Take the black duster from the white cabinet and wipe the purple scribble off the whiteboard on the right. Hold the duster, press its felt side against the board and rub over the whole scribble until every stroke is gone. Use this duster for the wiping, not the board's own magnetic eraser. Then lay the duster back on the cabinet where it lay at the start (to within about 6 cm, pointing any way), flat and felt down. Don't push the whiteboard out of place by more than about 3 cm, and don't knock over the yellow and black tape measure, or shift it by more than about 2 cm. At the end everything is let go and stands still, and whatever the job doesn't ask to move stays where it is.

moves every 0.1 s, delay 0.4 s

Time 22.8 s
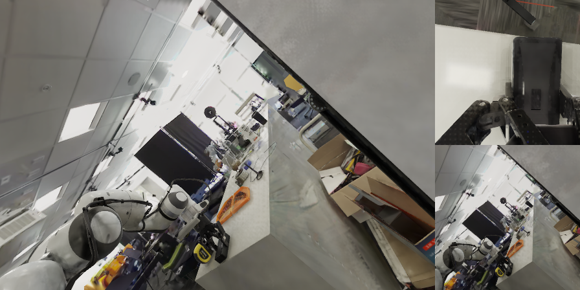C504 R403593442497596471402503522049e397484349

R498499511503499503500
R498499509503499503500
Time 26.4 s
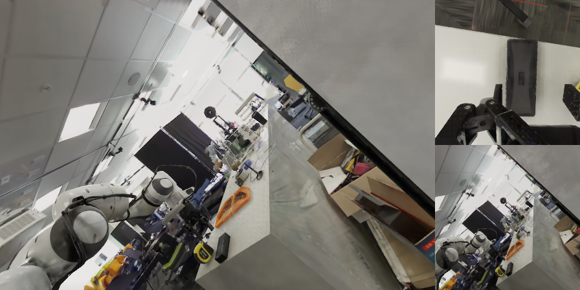C504 R402572445494597475402499521070e395479346

R502501501
R502501501
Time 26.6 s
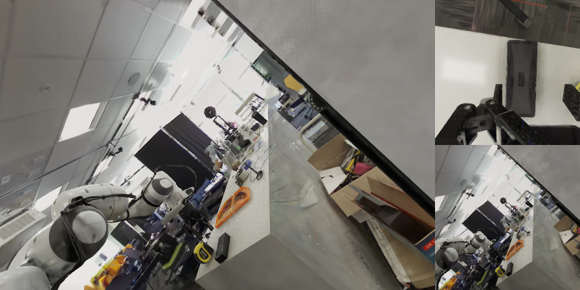C504 R402571445494597475402499521070e395479345

R501501502
R501501502
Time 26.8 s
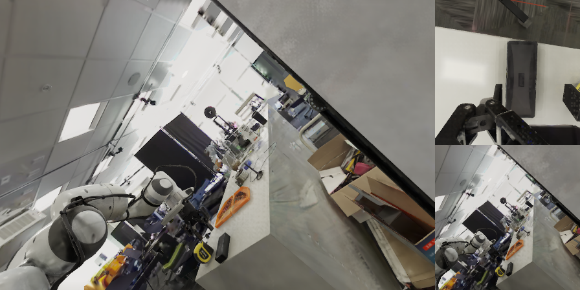C504 R402571445494597475402499521070e395479345

R501501502
R501501502
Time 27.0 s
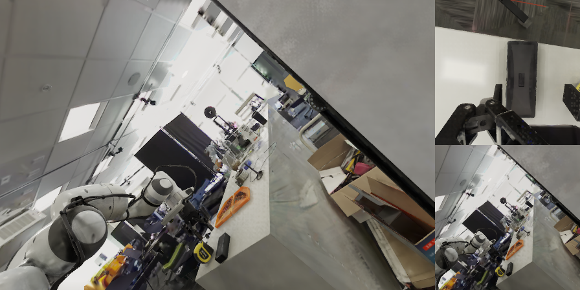C504 R402571445494597475402499521070e395479345

hold
hold
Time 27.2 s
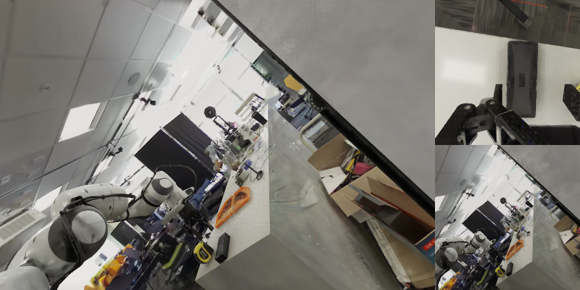C504 R402571444494597475402499521070e395479345

hold
hold
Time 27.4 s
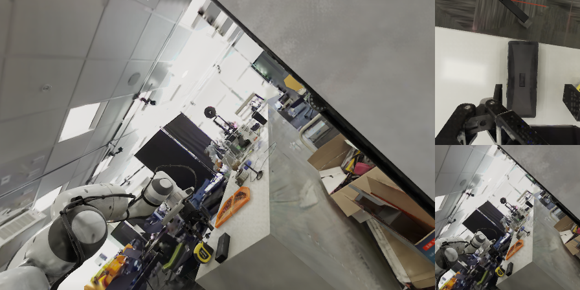C504 R402571444494597475402499521070e395479345

hold
hold
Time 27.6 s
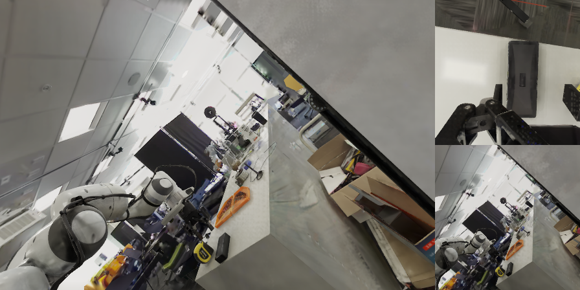C504 R402571444494597475402500521070e395479345

hold
hold
